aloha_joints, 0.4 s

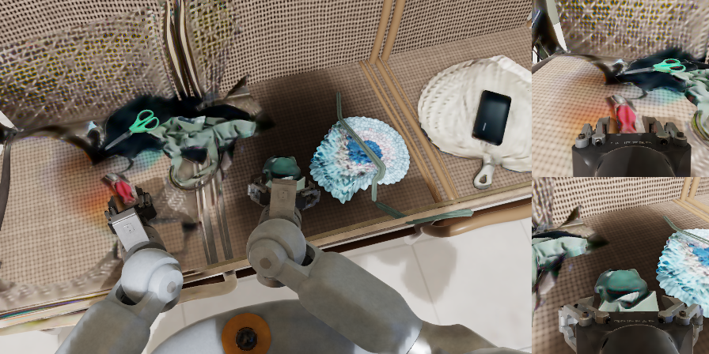R joints -62 71 -10 103 57 -21 71, 487 -160 6, 68 -25 -69, -35 -94 0, 101. L joints 56 -61 16 -99 -55 13 -59, 540 179 10, 81 18 -56, 21 -98 -1, 50. Camera 79 -11 994, 39 -10 -91, -25 -97 0
[0.971, -1.068, 0.278, -1.732, -0.957, 0.228, -1.027, 0.49, -1.074, 1.232, -0.176, 1.795, 1.003, -0.372, 1.246, 0.99]

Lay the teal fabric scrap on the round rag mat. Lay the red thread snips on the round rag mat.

[0.969, -1.069, 0.279, -1.729, -0.958, 0.227, -1.026, 0.00, -1.074, 1.232, -0.176, 1.795, 1.003, -0.372, 1.245, 0.45]
